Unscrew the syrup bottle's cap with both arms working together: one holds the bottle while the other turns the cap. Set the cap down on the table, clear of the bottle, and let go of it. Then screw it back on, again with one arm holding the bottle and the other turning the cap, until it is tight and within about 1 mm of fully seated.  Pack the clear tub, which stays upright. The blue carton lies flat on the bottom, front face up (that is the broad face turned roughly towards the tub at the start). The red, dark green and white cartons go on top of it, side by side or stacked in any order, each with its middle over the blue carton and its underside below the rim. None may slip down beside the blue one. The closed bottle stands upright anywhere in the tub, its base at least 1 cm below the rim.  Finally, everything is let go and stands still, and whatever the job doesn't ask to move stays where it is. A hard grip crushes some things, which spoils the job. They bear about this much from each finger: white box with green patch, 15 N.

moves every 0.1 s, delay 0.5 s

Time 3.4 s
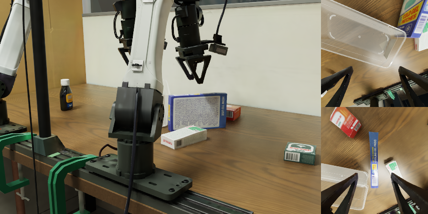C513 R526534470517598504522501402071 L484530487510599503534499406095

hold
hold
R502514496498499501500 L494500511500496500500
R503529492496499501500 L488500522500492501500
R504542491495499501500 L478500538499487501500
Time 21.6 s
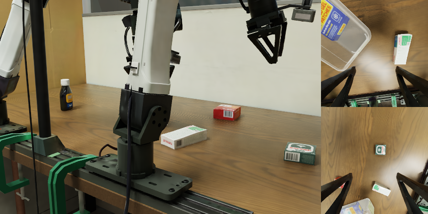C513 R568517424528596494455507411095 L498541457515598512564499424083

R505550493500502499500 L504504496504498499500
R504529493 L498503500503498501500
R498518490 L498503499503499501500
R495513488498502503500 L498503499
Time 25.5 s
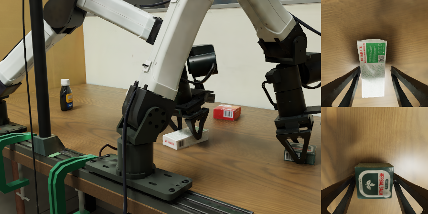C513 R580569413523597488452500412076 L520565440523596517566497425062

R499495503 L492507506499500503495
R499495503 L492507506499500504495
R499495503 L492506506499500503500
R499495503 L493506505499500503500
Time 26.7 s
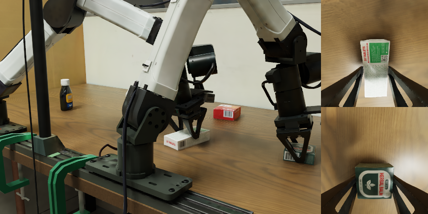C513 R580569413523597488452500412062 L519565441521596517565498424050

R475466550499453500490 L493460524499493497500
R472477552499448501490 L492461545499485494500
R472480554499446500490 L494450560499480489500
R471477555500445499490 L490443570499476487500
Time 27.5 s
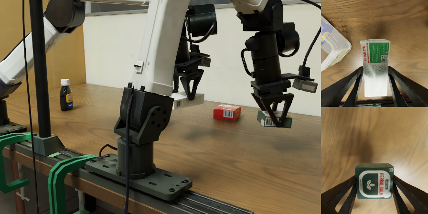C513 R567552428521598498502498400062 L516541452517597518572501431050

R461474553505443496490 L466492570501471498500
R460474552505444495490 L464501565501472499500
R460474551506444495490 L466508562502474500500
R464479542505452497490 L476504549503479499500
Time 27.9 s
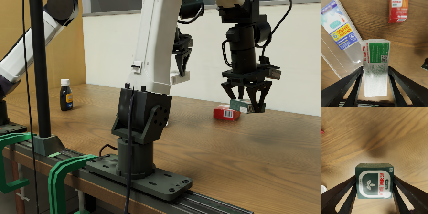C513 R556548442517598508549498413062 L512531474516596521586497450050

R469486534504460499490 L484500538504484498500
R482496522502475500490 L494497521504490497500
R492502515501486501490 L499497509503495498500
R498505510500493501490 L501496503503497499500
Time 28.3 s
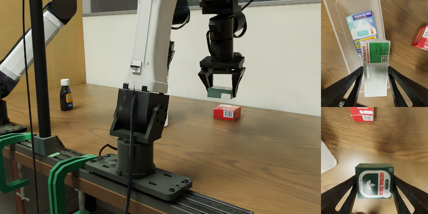C513 R541541459509598519592500460062 L499535501504597522598500482050

R500504509500496500490 L502495503503498499500
R501503509 L501495503503498499500
R501503509 L502495503503498499500
R500503507 L502495502503498499500
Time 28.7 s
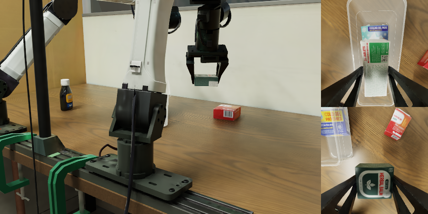C513 R532535467502597525600499496062 L493537513500597523600500498050

R499502505 L502495501
R499500503 L502495500
R500499503 L503496500
L502496500
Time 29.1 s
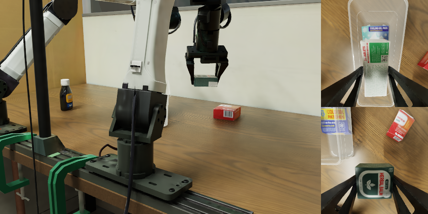C513 R532536468501597525600499500062 L493537513500597524600500499050

L502496500
L502496500
L502496500
L502496500
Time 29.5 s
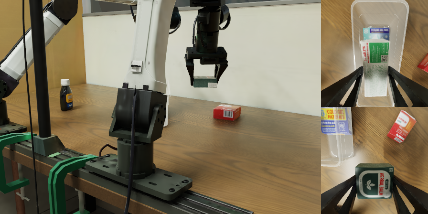C513 R531537469500597525600500501062 L492537514499597525600501501050

L502497500
L501497500
L501498500
L501498500
hold
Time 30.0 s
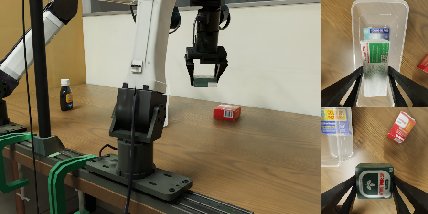C513 R532536469500597525600500501062 L492537514499597526600501501050

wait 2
L496514497498501501500
L492529495497502504500
L488547493496502506500
L488557492496503507500
L491556493497503505500
L493554494497503504500
L496538495498503503500
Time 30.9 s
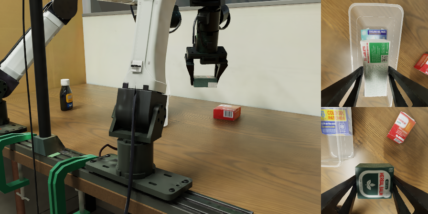C513 R532536469500597525600499501062 L494537515502596527600498501050

L497526496498503502500
L495521495497503503500
L492521493496502505500
L490520492496502506500
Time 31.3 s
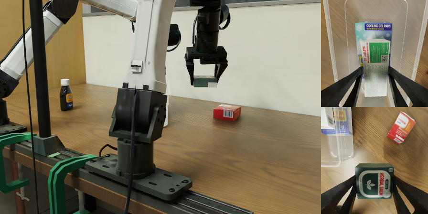C513 R532536469500597525600499501062 L494552515502596527600497501050

L490519492496502506500
L490519492496502506500
L490520492496502506500
L492516493496501505514
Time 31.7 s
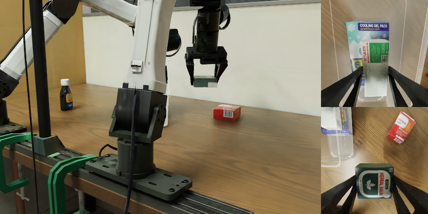C513 R532536469500597525600499501062 L496555516506595529600494499050

L495511495497501504509
L497507496498501503506
L498506496498501502500
L502487499499501500500
L507469501500500498500
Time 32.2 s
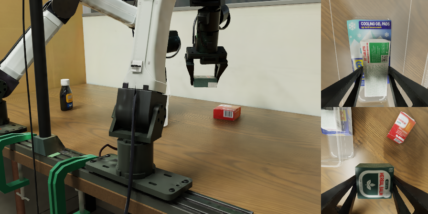C513 R532536469500597525600499501062 L496556516505596528600495499050

L514441505502500494500
L520422508503500490500
R494499511 L514427505502500493500
R487498522501501501490 L508440502501500495500
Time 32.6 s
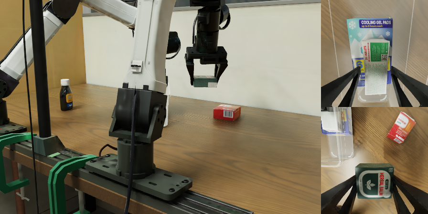C513 R532536469500597525600499501062 L495557515504596528600496498061

R475497540 L481474500497509505500
R468496550 L457500500493517514500
R462497556500504501490 L435508505491531517500
R461498555500505500490 L425497515492541513500
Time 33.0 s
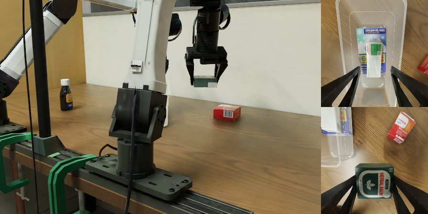C513 R531536470500597525600499501062 L496539515505596528600496498061

R459501552499507500490 L424487521492550508500
R457503550499507499490 L426487519492556506500
R457505547500508499490 L427494516491560506500
R458506544500507499490 L426499515491562506500
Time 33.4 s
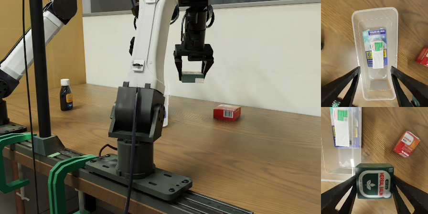C513 R522535485498596528600501505062 L489532514498597523599505488061

R471504534501507498490 L425500516491563503500
R482504528502507498490 L425498516492564501500
R497504507498507497490 L429498516492564499500
R505505493494506497490 L433498515493564497500
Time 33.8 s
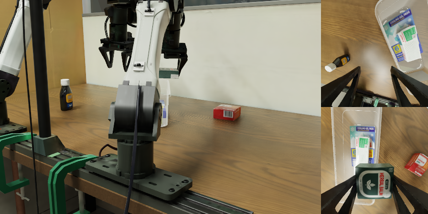C513 R505535505496596529600503505062 L463532521494599515584513447061

R508503489494504497490 L449499510494554496500
R508501494497503497490 L463498505495545495500
R507502497498503497490 L484496500497530495500
R507504497497502497490 L495495498499518495500
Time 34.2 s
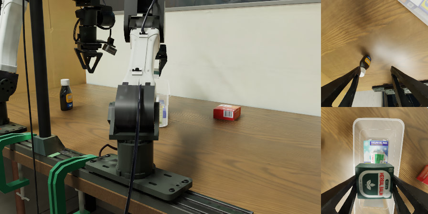C513 R492537516496595530600503503062 L439534527494600507549509413061

R507505496497502497490 L501495496499509496500
R507504496497502497490 L501495496499504496500
R506503498498502498490 L500495497500502496500
R504501499 L500495497500500496500
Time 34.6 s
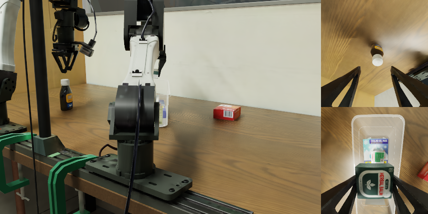C513 R492537515497596528600503500062 L418535532496600501500501400061

R503500500 L500495497500499497500
R502500500 L500496497
L500498498
hold
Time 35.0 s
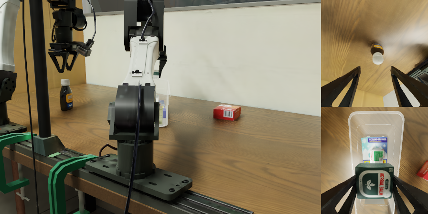C513 R492537515498596526600502499062 L417535533497600500484500401061

hold
hold
hold
R499501494498509502490 L498510495499512501500
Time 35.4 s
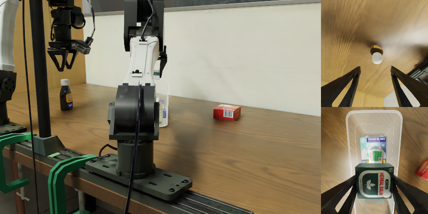C513 R493538515500597526600500498062 L417534532500600500484500401061

R499503488497517503490 L497521489497524501500
R500501493501530505490 L498528491498522501500
R500494498507540506490 L500530499500516501500
R499476500512546506490 L502524504501508500500
R498465503515550506490 L502520505502505500500
R497467504515551506490 L503513506502503500500
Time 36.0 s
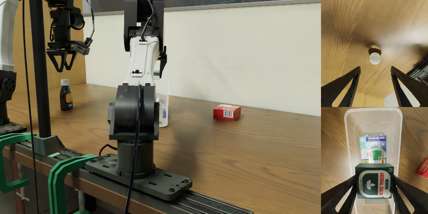C513 R493539514500597524600501494062 L416536530500600498480498402061

R499475503514552506490 L503509506
R501479503513552507490 L503505506
R502478503514552507490 L502505505
R504478503513545505490 L502505506501502500490
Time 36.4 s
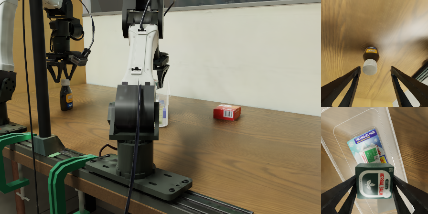C513 R494544514505597525591506458062 L416544528500600497466497406061

R504478503511537503490 L503505506501502500490
R504484501507524500490 L502504505501502500479
R504495499503514498490 L502502503500501501483
R502520496497507498490 L501502502500501501473
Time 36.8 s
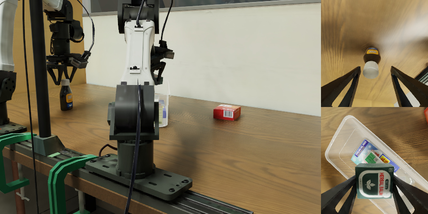C513 R494542516514594530559516421062 L416546529500600498466498406061

R500538496492503498490 L501501502500501501480
R499553495489501498490 L501500502500501501486
R499563496488500498490 L501499502500501501487
R499544497493500498490 L502486506501497500487
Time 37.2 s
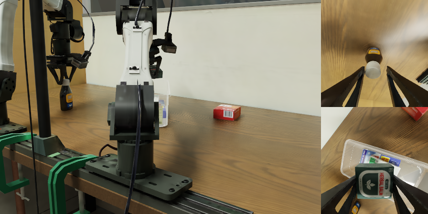C513 R495536517522592533528526408062 L416546530501600500465500406040

R499522499497500498490 L504473511504493499490
R499505499 L503474509503474500490
R499504499 L502481505501455500490
R499503499 L501488501500441500490
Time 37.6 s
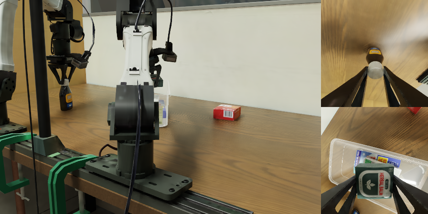C513 R495546516523594526524520405062 L416546530501600500464500407030

R499503499 L502490504501434500490
R499501500500500499514 L502494506502436500490
R499500500500500499508 L501497505502441500490
R499499500500500499511 L500508503501458501490
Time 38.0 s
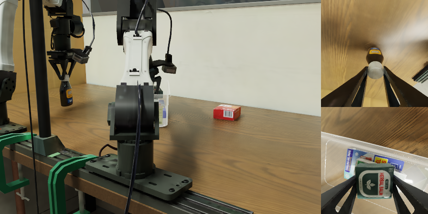C513 R495553516524595522524516404062 L417541530500600499475499403030

R499499498 L499519499499474501490
R499485498501499499500 L499518500500486501490
R499471497504499500500 L500511503501492500490
R498448500509499500500 L501504505502495500490
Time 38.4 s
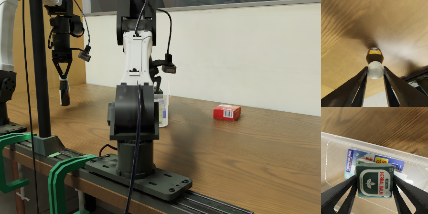C513 R495553516524594523524517404068 L416541529500600497532497405030

R498425502514499500500 L500502503501496501490
R498416503516499499500 L499501501500497501514
R498416505517499499500 L499500502500497501506
R513442491509494497500 L499500501500497501509
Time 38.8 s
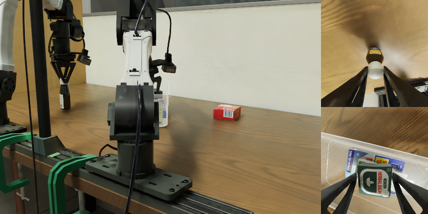C513 R496553516525594523524517404075 L417545529501600498555498416030

R527468478499489495500 L500499501
R550486469494480492507
R571495470493474490507
R580501469493468489508
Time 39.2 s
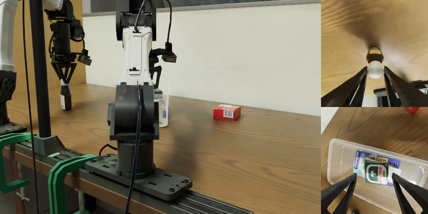C513 R496541516525592529524523406075 L417545530501600500556499417036

R577504470493463489505
R567512472493460489506
R561518474494459489500 L500500502
R555523476495460489506 L500499502
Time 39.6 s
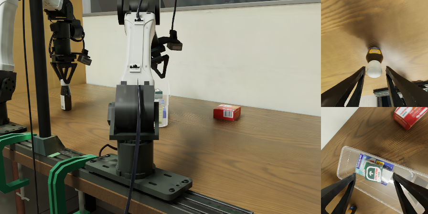C513 R504535512526591532534522408080 L417545530501600500557499418041

R552524478496461489500 L499499502
R540512489500466490500 L499500502
R529502499503471491500 L499499502
R511497503503479495500 L500499502
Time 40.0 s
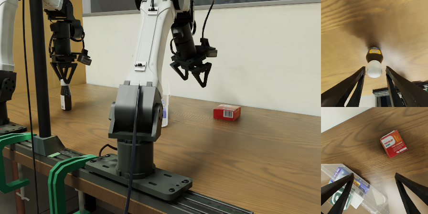C513 R532543503528590533558511419089 L417545530501600500558499419041

R499498500501485499500 L500499502
R494500498500490501500 L500499502
R494499499501493502500
R495499498501495502500
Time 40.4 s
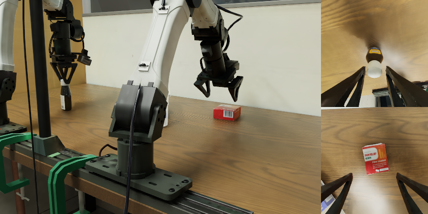C513 R552552498528588538579501439094 L417545530501600499559499419041

R496499498501496502500
R498497498501497501500
R500494500
R501493500
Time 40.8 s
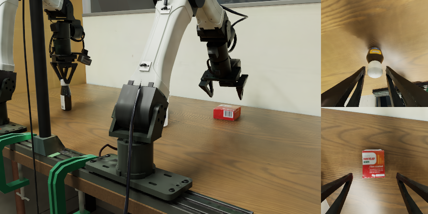C513 R555552499527587542586498449094 L417545530501600500559499419041

R501493500
R501493500
R501493500
R501493501
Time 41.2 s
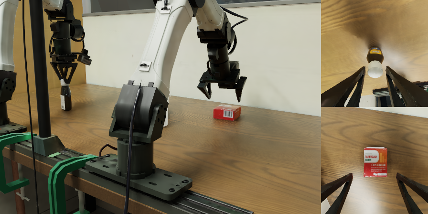C513 R553553498523587542588500452094 L417545531501600500559500419041

R501495501
R501498500
hold
hold
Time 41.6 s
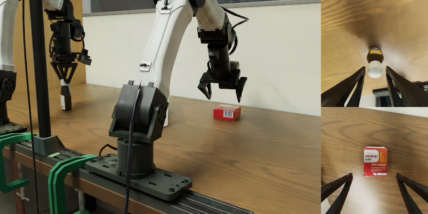C513 R553553498523587543588500453094 L417545531501600500559500419041

R504512506
R508525511499502500500
R511539516
R513552519496502502500
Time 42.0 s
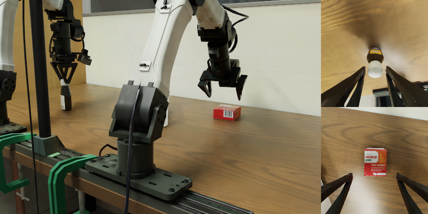C513 R553552498523587544588500453094 L417545531501600500559500419041

R511551516496502502500
R510540514
R507524511500501500500
R506514509
R504514505
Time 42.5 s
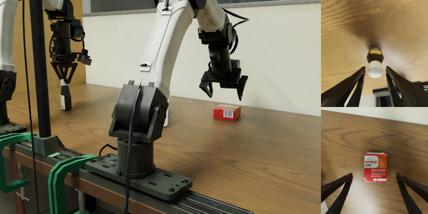C513 R555553501525585546588500453094 L417545531501600500559500419041

R503516503
R503514502498501501481
R503513502498501501481
R501512500498501501471
